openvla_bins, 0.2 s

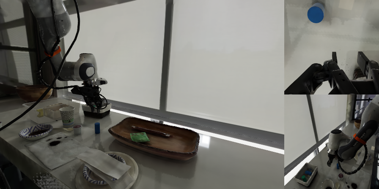R -290 102 874, 1 92 38, -94 -12 33, 41. Camera 407, 3 -98 -21

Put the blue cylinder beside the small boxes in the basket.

132 134 116 130 128 126 118
